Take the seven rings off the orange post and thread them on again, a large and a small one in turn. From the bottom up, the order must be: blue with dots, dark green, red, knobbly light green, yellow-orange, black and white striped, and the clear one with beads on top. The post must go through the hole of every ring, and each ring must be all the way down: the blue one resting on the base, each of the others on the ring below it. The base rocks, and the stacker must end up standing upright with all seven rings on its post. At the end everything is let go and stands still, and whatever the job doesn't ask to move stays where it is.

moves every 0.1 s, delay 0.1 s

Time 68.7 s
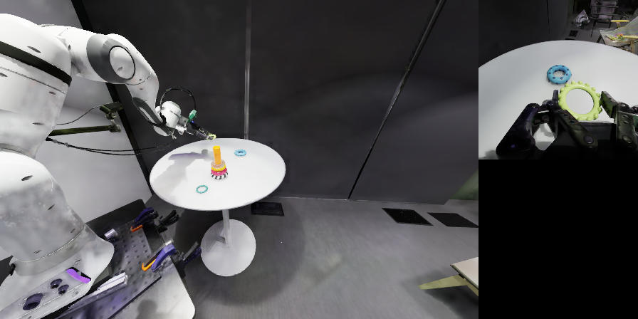C529 R455583476584550519521502402064e402485363

R500521539499496499490
R500522540499495499490
R500524542499495499490
R498526546499494499490
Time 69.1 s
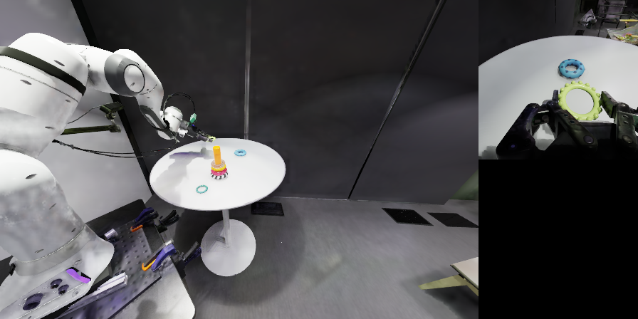C529 R452590485583550523526502403064e402493369

R500521539498495499490
R499523541498495499490
R499524543499495499490
R498526547499494499490
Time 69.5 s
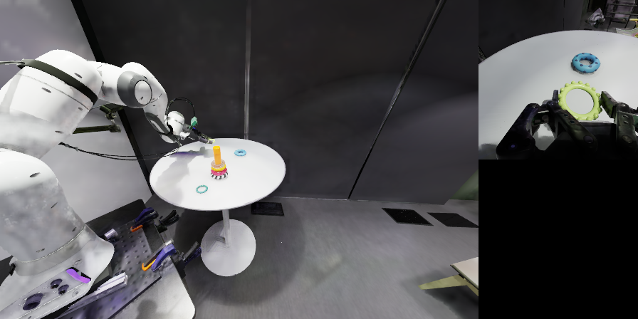C529 R450598494582551527531502405064e402503374

R500521539499496498490
R500523540499495498490
R500525543499494498490
R500525544500494498490
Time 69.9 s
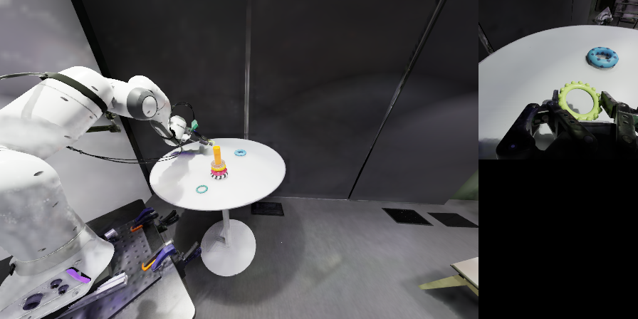C529 R447605503580551531536501407064e401513378

R501527539500495498490
R503527533500497498490
R504524527
R505520521
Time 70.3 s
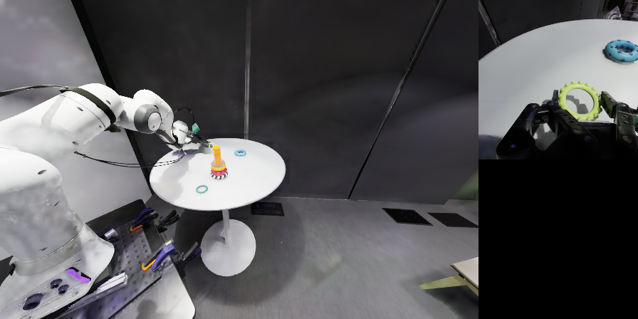C529 R445613511578551535540501408064e399526382

R506516516
R507513512
R507510510
R507508509
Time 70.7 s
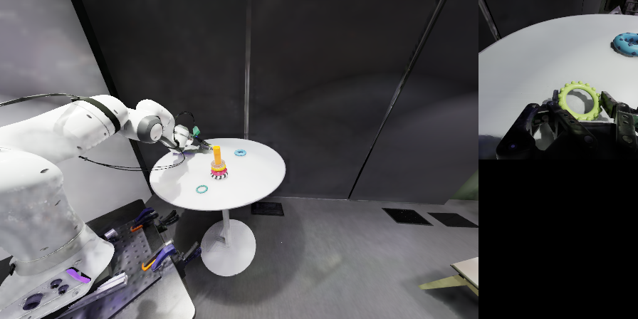C529 R445619513579551535540501408064e397535383

R506505508
R505505507
R505506506
R505506505
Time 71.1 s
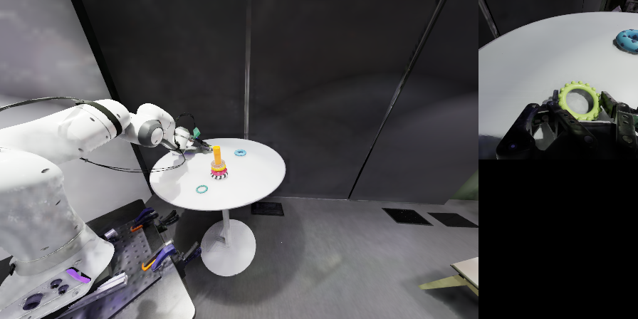C529 R445622514579551536540502408064e397539383

R505504505
R506501505
R505501504
R505501504
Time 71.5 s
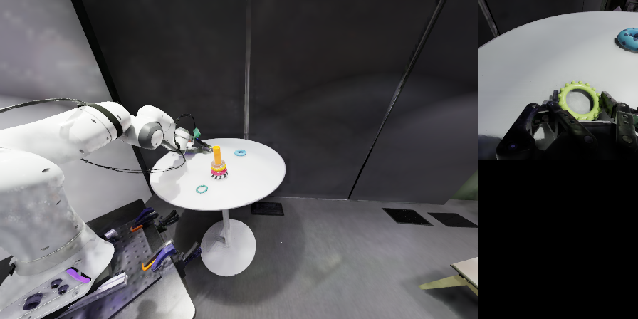C529 R445623515579550536540502409064e396541383

R505501503499499499521
R504501503499500500521
R503500502500500500521
R503499502500500500514
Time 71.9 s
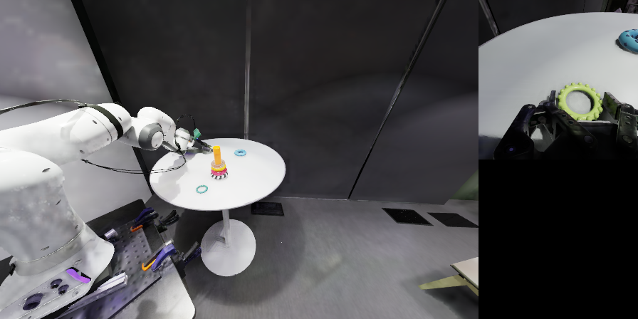C529 R446623515579550536541500409075e396543383

R502497502500501500505
R501497501
R500497501
hold
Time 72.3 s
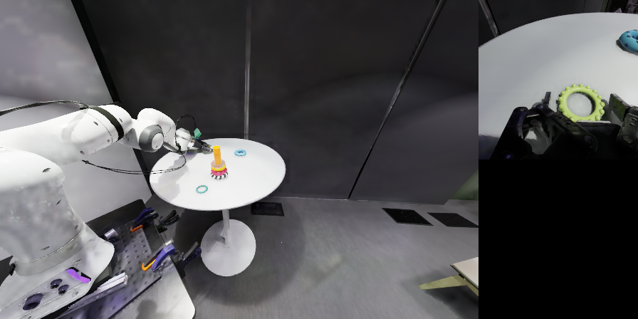C529 R446623516579550536541500409085e396544383

hold
R501501498
R501501497
R501500498
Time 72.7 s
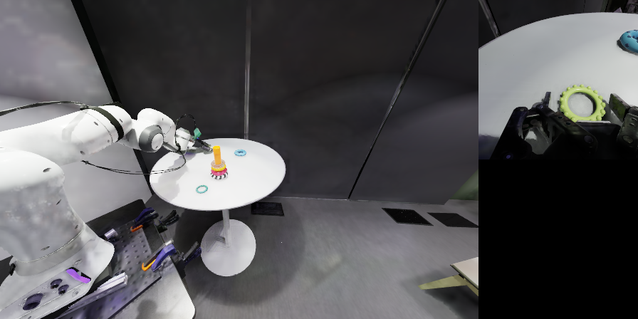C529 R446623516579550536541501409085e395545383

R501500498
hold
hold
hold
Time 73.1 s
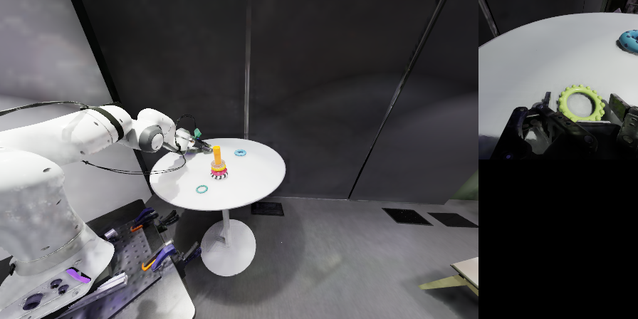C529 R447623516579550536541500409085e395545383

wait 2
R493493497
R487487494
R479475485501500501460
R473464475502502501460
R481463465507507502460
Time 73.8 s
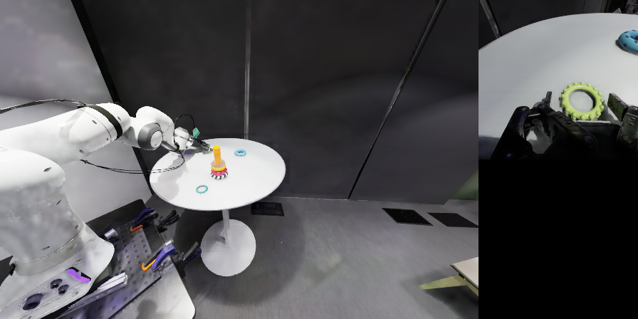C529 R443621515579550536541501409077e395541383

R491467457512512503460
R501474449515515504466
R506480444517517504475
R508482441517517504484
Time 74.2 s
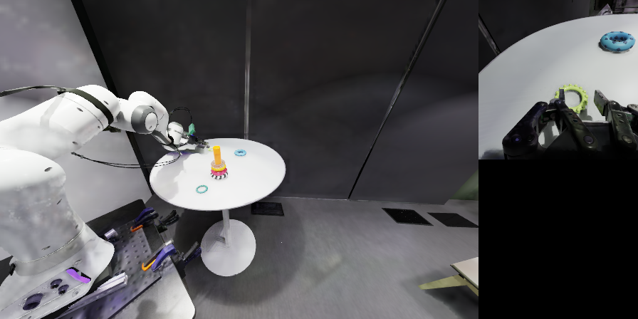C529 R439612508582548532529514405042e394525382

R507482440518517505493
R506480440519518505500
R506479440519518506500
R505479441519518506500
